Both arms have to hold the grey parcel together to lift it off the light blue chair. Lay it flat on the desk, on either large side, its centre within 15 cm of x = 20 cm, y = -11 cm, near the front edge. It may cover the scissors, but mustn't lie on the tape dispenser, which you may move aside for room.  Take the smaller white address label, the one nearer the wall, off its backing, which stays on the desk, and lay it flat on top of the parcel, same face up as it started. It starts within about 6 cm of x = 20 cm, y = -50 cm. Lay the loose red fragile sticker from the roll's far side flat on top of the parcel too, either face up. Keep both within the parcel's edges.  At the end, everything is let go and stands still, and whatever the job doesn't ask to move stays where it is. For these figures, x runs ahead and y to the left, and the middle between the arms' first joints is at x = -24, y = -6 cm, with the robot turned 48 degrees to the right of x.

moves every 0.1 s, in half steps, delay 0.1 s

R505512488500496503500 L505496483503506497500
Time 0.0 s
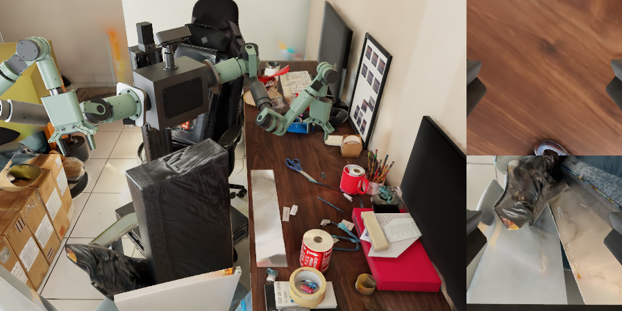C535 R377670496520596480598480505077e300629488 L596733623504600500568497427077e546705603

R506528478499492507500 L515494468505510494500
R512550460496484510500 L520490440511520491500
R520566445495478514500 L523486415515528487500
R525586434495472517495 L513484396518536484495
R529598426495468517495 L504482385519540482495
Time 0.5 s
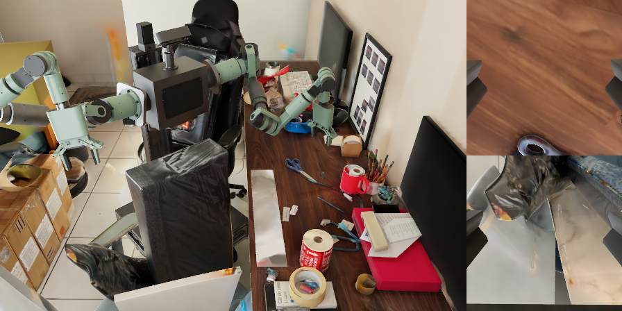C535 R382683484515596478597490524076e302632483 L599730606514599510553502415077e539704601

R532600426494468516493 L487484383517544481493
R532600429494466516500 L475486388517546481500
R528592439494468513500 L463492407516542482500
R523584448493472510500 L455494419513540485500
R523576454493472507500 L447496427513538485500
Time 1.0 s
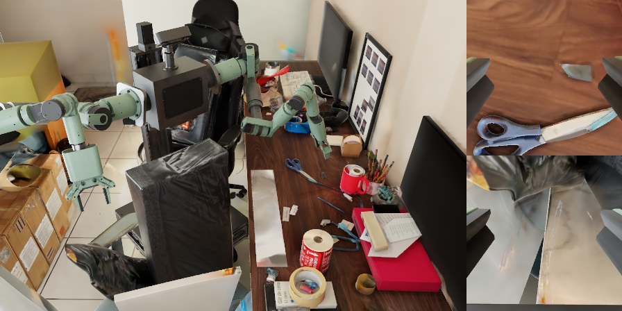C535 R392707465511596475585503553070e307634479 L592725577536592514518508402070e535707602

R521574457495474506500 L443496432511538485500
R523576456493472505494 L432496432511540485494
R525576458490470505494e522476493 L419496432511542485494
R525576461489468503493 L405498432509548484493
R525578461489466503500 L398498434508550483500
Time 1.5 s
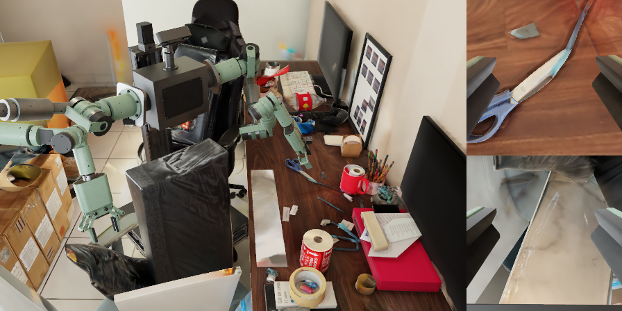C535 R400726453517594471566511574063e311631477 L572723559553584506483517403063e534708603

R525574466489466501500 L389496437508552483500
R524572471486466498500 L385496442505554483500
R524566473484466496493 L384496446503558481494
R522562479484466496493 L381498449502560480494
R521554486486468495494 L390498454499562480495
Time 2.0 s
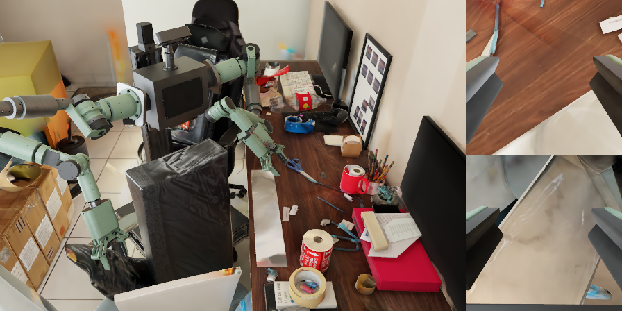C535 R408743444529589464541522589055e316629474 L542721544564574479442528423056e532707603

R518548492487468494500e522490490 L399498459496562480500
R515538498488470495500e520488493 L412500463495560479500e521498503
R513530501488472495500 L422502467496562478500e540492504
R510524507491472495500 L439506472496560475500
R506520511494472497500e517482496 L446510473493560475500
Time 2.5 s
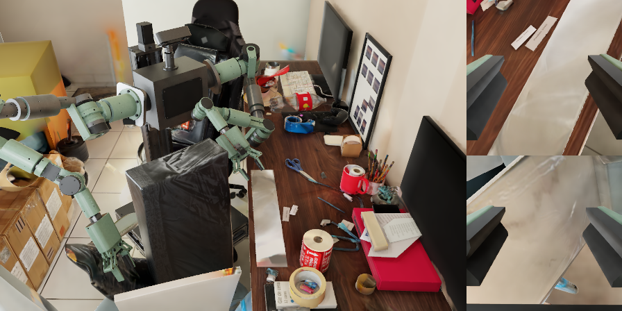C535 R414751443545582465516531594054e320627472 L518720533554559440416540463055e538706605

R506514517497472497500e537458495 L458518478493558472500
R507508522499470499500 L467522480493558472500
R503504527501470501500 L472528483494558471500e599490534
R501502531504470501500 L477534484494556468500e601486541
R499500537507466504500 L479544484497556468500
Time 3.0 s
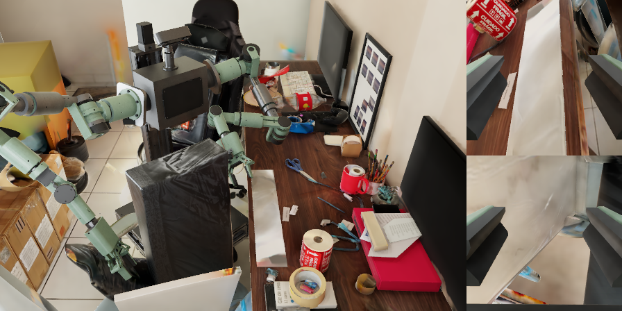C535 R416753449555581479491530595054e331618471 L507725527528542414421561504055e558706612

R498498541510464507500e606436499 L480552487498556466500
R495496547515462508500 L478564491501554466500
R494496554516456509500 L477574493504554466500e573488553
R491496551517462508500 L476572494506548470500e556490543
R492498547517466508500 L476570500506540476500
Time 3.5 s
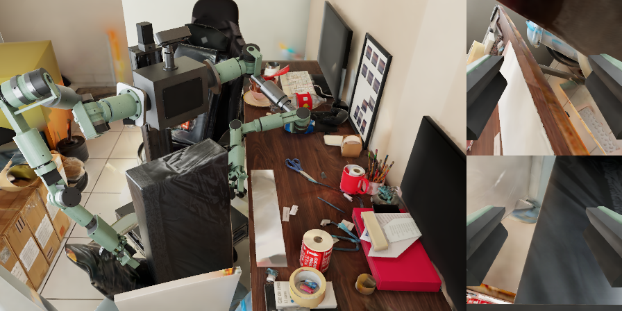C535 R417752462552585510456517588054e355606471 L500739523495538408453581536055e577701622

R493500534513474506500 L480554501506528481500
R493500523509482505500 L487536502506518487500
R495500512504492501500e507502498 L496520502504508493500
R497502503e496502499 L500510503
L502506504
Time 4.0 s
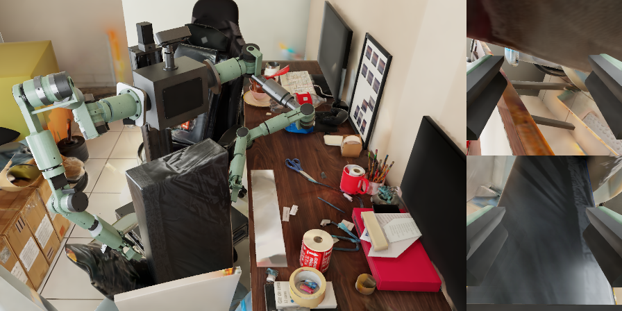C535 R415752467547585523444509582054e366606471 L496747523485542411468583545055e581698624

L503506506
L502506504
L500504503
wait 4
R509500508 L491506495
R519502515 L484512488
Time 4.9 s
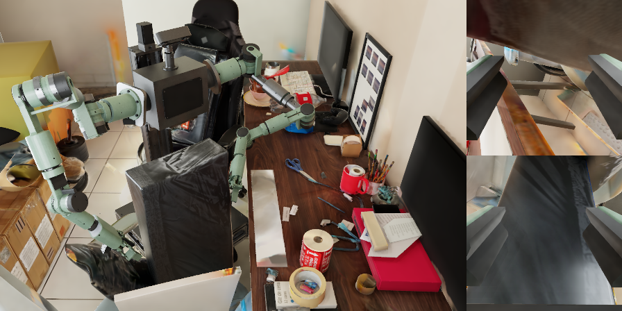C535 R415752467547585523444509582054e366606470 L496748522485542411468583545055e580698623

R529504521 L475514486
R532504524 L472516483
R525502520 L477510487
R518500513 L483504489
R513498509 L485498492
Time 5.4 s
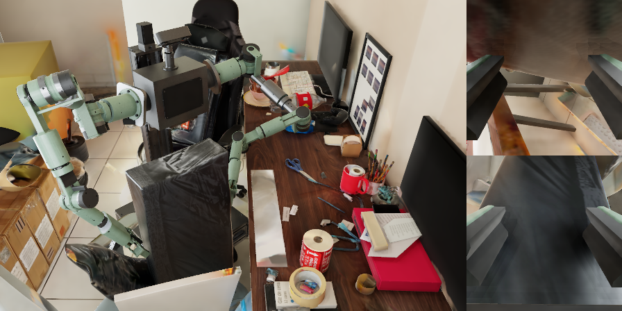C535 R421753471547585522445509583054e369606471 L491751519485542411469584545055e575700620

R513496509 L486496495
R512494511 L484496496
R512492514 L483496498
R512494514 L483500498
R512494514 L483500498
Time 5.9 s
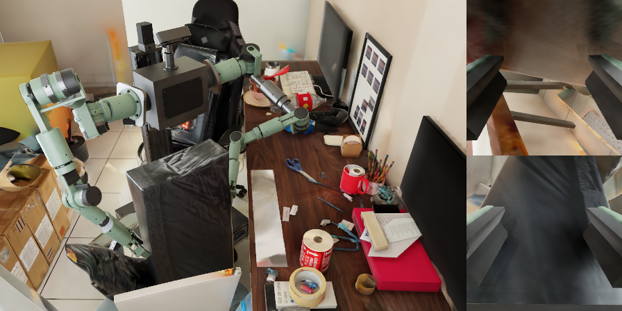C535 R422753471546587520445510583055e370605471 L491751518488543411469584545056e574700619

R510494512 L484498496
R500500500500500500500 L500500500500500500500
R500500500 L500500500500500500500
L521496503
R503498503 L496514502
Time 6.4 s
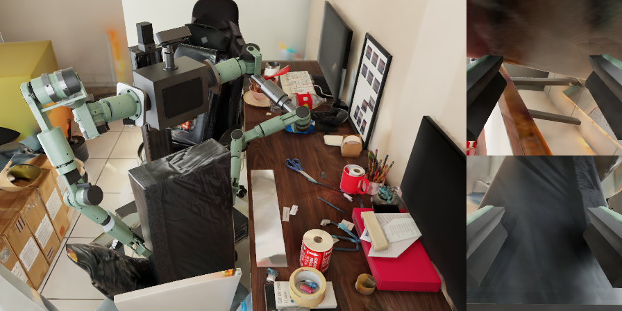C535 R423753472546586520446509583055e371605472 L494748518490542410470585543056e575699619

R502498504 L499510501
R502500504 L499504501
hold
hold
R500500500e499502499
R497502494501500499500e494508495
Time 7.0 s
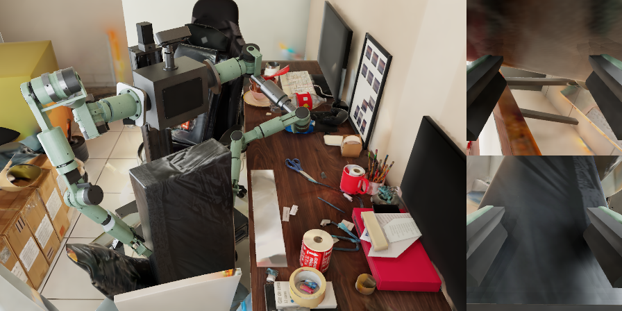C535 R423752472546586521445510583055e371605471 L494750519490542410470585543056e575700620

R495504493e493510493
R497502497e496506496
hold
hold
hold
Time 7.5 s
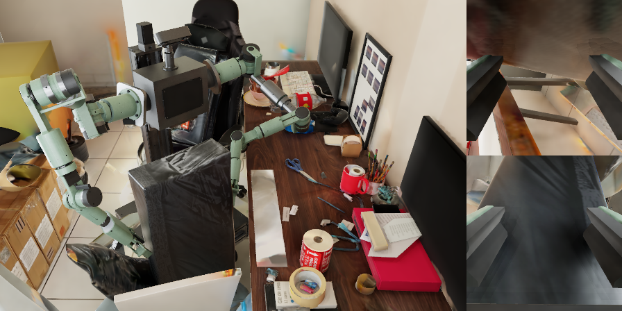C535 R423753471547586521445509583055e370605471 L494750519490542410469585543056e575699620

hold
L499502499500502503500e506492500
L496504496502508504500e514478499
L496504496502510504500e516474501
L503502497e510484501
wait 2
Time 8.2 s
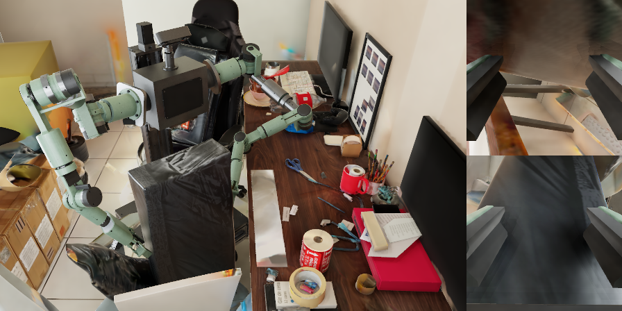C535 R423753471547586521445509583055e370605471 L493751519484543411469583546056e577697620

hold
hold
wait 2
R503500500 L497500497
R506500500 L496500496
R504500501 L494500495
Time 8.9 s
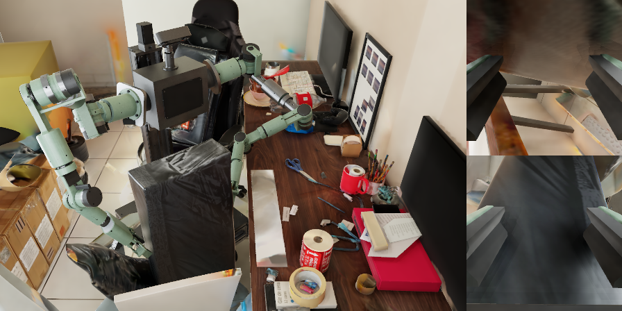C535 R423753471547586521445509583055e370605471 L493751518484543411469583546056e577697620

R506500503 L493500496
R507498504 L491500498
R507498507 L490498496
R507496507 L489498498
R507496507 L487498499
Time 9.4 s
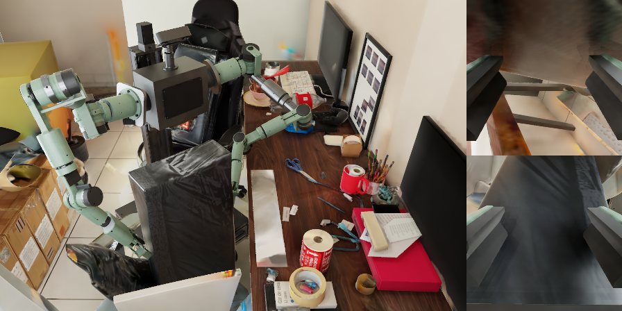C535 R423753470546586520446510584055e371605471 L493751517486543411469584545056e576696619

R508496510 L487498499
R508496510 L487498499
R506496508 L487500499
R506498508 L490502499
R506498508 L490500499
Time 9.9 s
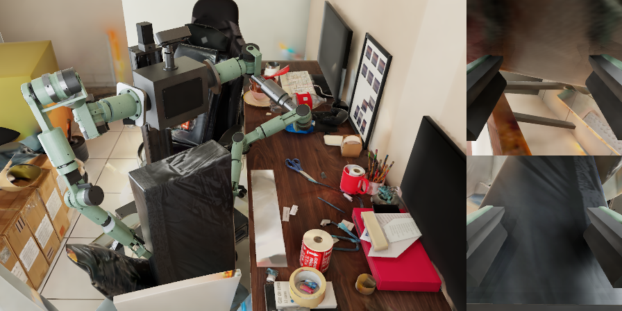C535 R423753470546587519446510584055e371605472 L493751517487543411469584545056e575696618

R506496508 L490500499
R506496508 L490502499
R506498508 L489500501
R506498508 L487500499
R506496508 L490500499
R506496508 L490500499
R506496508 L490502499
R506496508 L490500499
R506498508 L489500501
R506498508 L489500501
R506496508 L489500501
R508494510 L489498501
R508490510 L489494501
R508488510 L489492501
R508482510 L489486501
R509478508 L492480500
R509468508 L492470500
R509460508 L492460500
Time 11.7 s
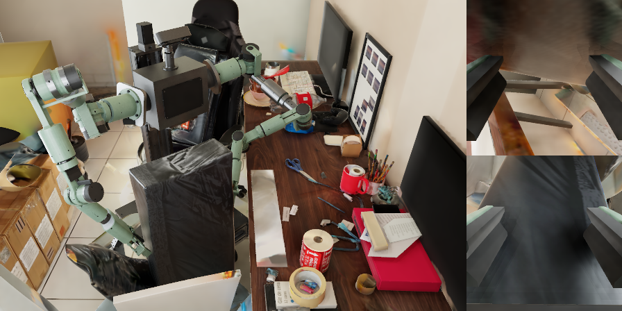C535 R423749471546587519446510584055e372601474 L493749517487545411467582546056e575693617

R510454507 L493454499
R512452505 L494450497
R512456505 L493454496497502497500
R512462505501498496500 L493458496
R510476507 L490474499
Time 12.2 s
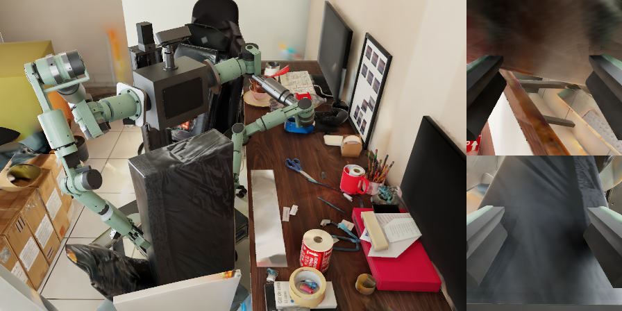C535 R424739470546587519446510584055e372595480 L494739517488545411466582546056e576687615

R507490507 L490488499
R508496510 L492494500
R508496510 L492494500
R506494508 L489494501
R506494508 L489492501
R508496510 L492492500
R508496510 L492494500
R506496508 L490494499
R508496510 L490494499
R508496510 L492494500
R507496507 L492492500
R507496507 L489492501
R509484508 L490482499
R509472508 L491470498
R509458505 L493456496
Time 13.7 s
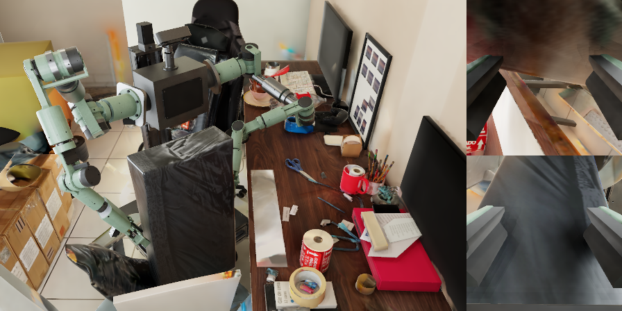C535 R424736470546586519446510584055e371591483 L494736517488545411467582546056e577683614

R510448504 L491446495497504497500
R513432501500498497500 L494430492496504496500
R513422498 L495418490496504496500
R514412499 L494408489496504496500
R513406501 L492402490e501440496
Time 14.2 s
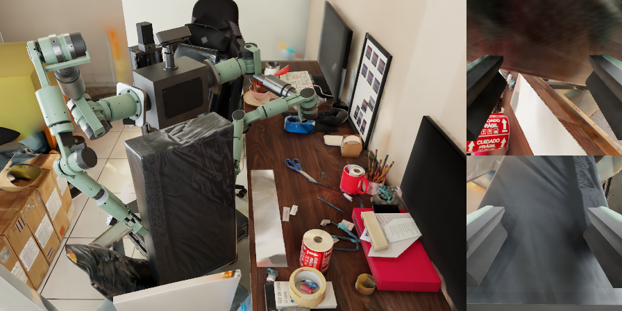C535 R424719468547586519446511584055e371583494 L495719515488544411467583545056e578671613

R511402502 L491398495499504499500e501436499
R510404507503498500500 L490400496
R508404512504498501500 L489400501501504501500
R506404514506498500500 L489400503501504501500
R509404519506498500500 L490398508503504503500
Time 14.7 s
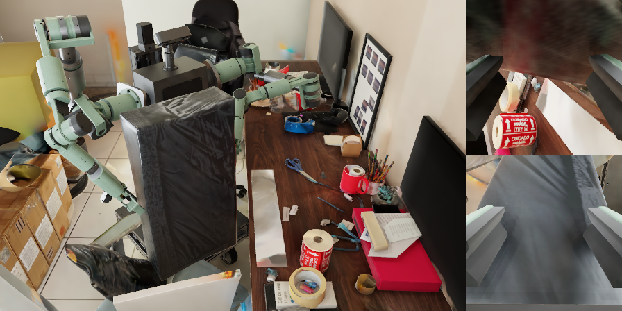C535 R424695468545587521446507584055e372574509 L495695515487546412466581547056e579652615

R511406524506498503500 L491400510503504503500
R517408529507498504500 L495400517504504504500
R520408534509498502500 L502402521504504504500
R529412543509498502500 L513406528504504504500e519446539
R535416548510500504500 L517410532506506505500e523454546
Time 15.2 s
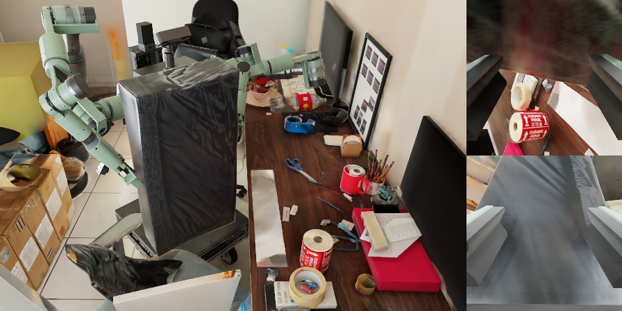C535 R426673474541587527447499585055e373570521 L497672520484551415463576553056e582633623

R545422555510502504500 L529420537507506507500
R552428558509502502500 L537426542506506505500
R561442564510502504500 L547438546506506505500
R565450565510502504500 L556446548506506505500
R571462567509502502500 L560458550506508505500
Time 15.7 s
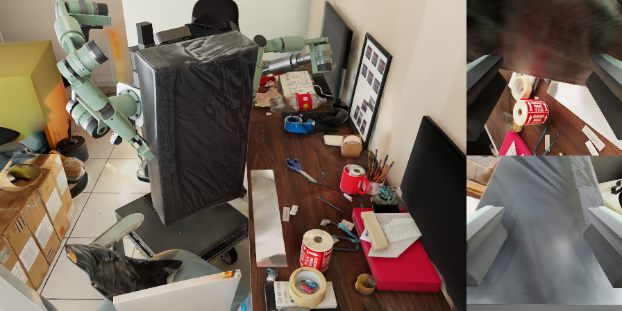C535 R437657488537587533450489586055e380568531 L509657532479557421460569560056e591626638

R574470570509502502500 L563466549506508505500
R577476570509504502500 L566476549506506505500e547528564
R578480569509504502500 L569478549506506505500e544532562
R578486569509504502500 L569486549506508505500
R577490570509504502500 L568490551505506507500
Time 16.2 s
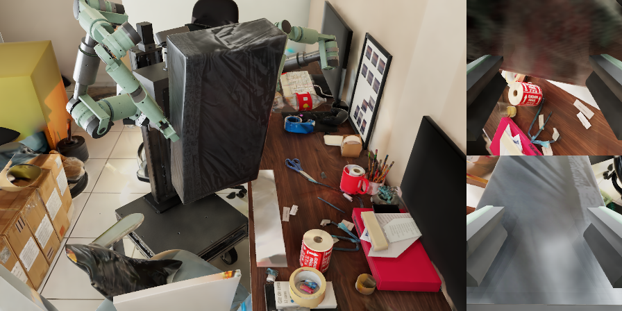C535 R454652504535586538454480587055e390569540 L528652545472561426461563567056e602631656

R577494570509504502500 L566494552506506505500
R577498570509502502500 L565496551506506505500
R574502570509502502500 L565500551507506507500
R574504570510504501500 L563502552507506507500
R574506573511504502500 L562506554507506507500
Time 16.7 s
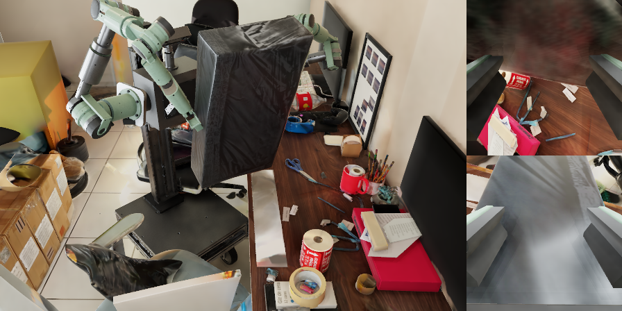C535 R471653521533584543459471587055e400572547 L547653559467565432461556573056e609638672

R571508573511504502500 L561508555509506508500
R569512573511504502500 L558512555512506508500
R567514572513504504500e526512502 L555512555512506508500
R564518575514502505500e524512495 L551516560513506509500
R560518576516502504500 L547520561513504509500
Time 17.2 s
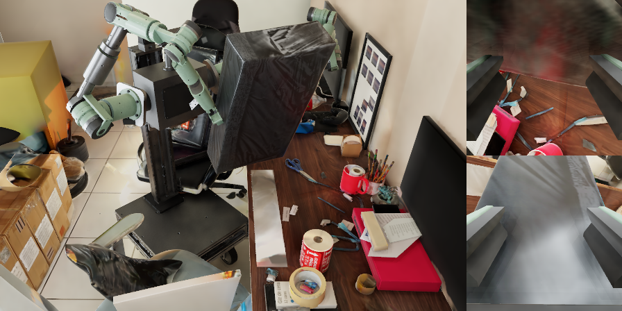C535 R487657540529581551465459584055e409576550 L564657574460570441462545581056e612643683

R556524578517504505500 L543524563515504511500
R552526580520504505500 L540526566517506511500
R543530580523502507500e527516479 L530530568520504513500
R539534582524502509500e524516471 L523534570523504513500
R531538582527504509500 L515538570525504514500e503518514
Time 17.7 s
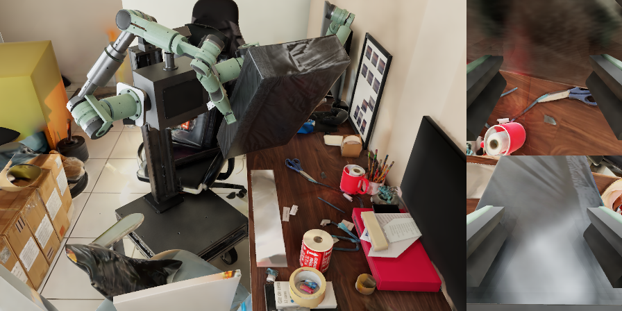C535 R497666560524573564471442576055e418581548 L575666592452576456462526588056e613647691

R525540582527504509500 L509542570525502514500
R518546578529502510500 L501548571528502514500
R512548576532502510500e533530452 L495548571529502516500
R506552573532502510500e531532439 L489552568529502516500
R503552571530504511500 L485556564531500517500
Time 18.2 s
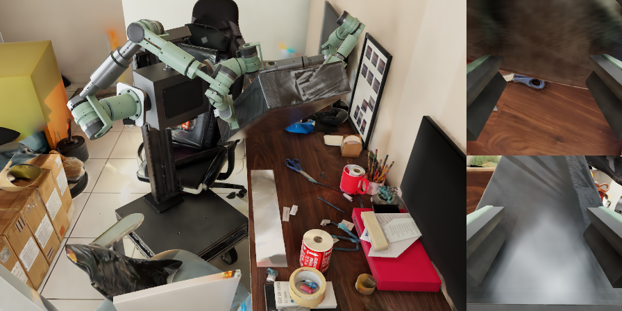C535 R499679581517556581479421558055e428589540 L577680612442579477461498592056e613651696

R500558565530504511500 L480558560529500516500
R497562562533502511500e549562437 L479558559529498516500
R497566557532502513500e552574428 L478562553529498516500
R497568551529504513500 L477566549529498516500
R496572545527504511500 L478568545528498514500
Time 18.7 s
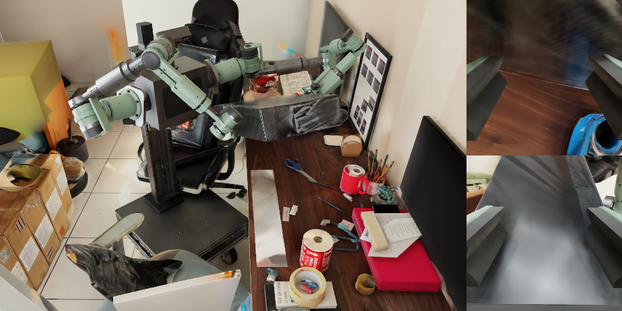C535 R495696596512534593489407535055e440607525 L573697627433575498463470588056e613656700

R496576543527504511500 L479570541528498514500
R498578538525504512500e545618438 L479574535526498513500
R497580533525504512500e537624439 L480576531523498513500
R501572523520504510500 L483568522517498511500
R502566518516502509500 L485562513515500508500
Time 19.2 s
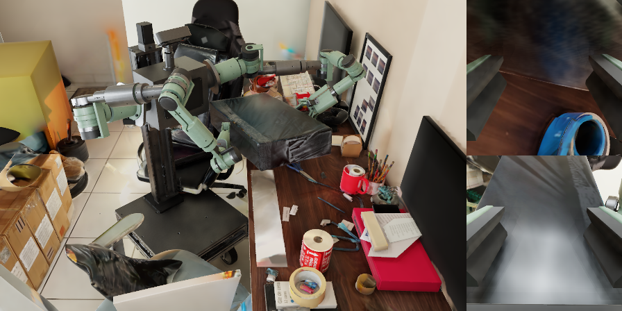C535 R492717605511515598496401515055e450633513 L570717637427567512466449579056e613661700

R503554514512502508500 L488550508510500507500
R505546510509504505500e503570470 L489542506507498507500
R507532507506504505500e496554469 L490528502504498504500
R509522502504504504500 L492520500
R509518502 L491516498
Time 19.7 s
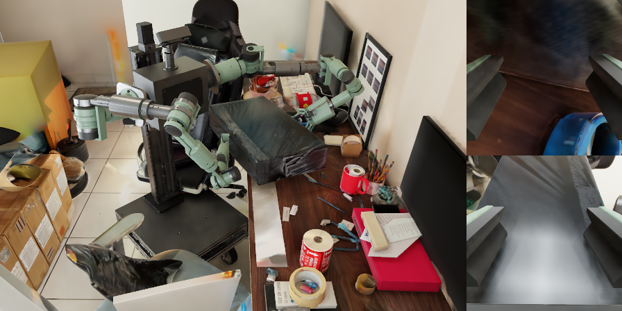C535 R491728608511509599498400509055e453650509 L569727639425564517468443575056e613666698

R509516502 L493516496502500504500e500518494
R510516501 L493514496e500518494
R510516501e494528483 L493512496
R504508501e490522478 L497508500
R501506499 L500508503
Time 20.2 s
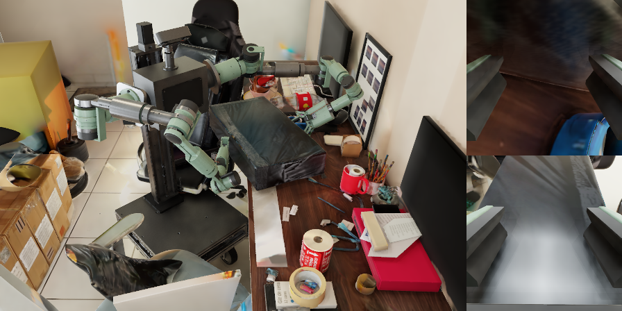C535 R491731609511508599498400508055e452655507 L569730639424563517468442575056e613668698

R499504499 L504506501
R496502496 L509504502
R500500500500500500500 L500500500500500500500
R500500500 L500500500500500500500
hold
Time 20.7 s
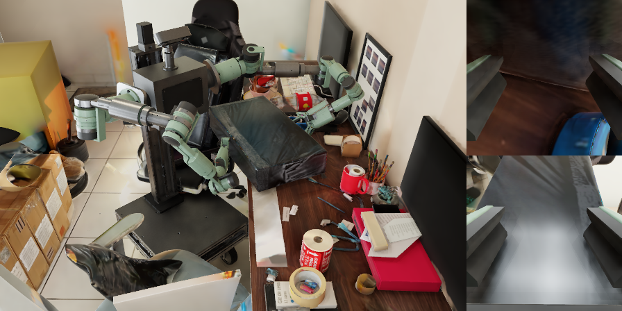C535 R492732608513508599499400508055e451656505 L570730639424563517468442575056e613668698

hold
hold
hold
R496498483496502502500 L506498503
R491496465493502502500 L514498505
R494496432483506501500 L523488510
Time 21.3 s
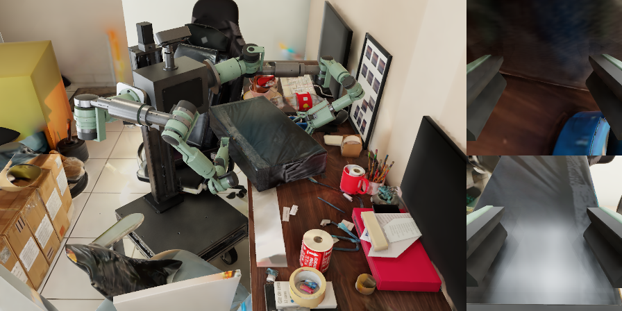C535 R491730605514509599500400510055e449650503 L571731639424563516468443576056e613668698

R498498407473508500500 L530478514
R514494378463510499500 L517456508
R525494363457510499500 L504436501
R534496358455512499506 L497426497
R539498359453512498506 L497424497
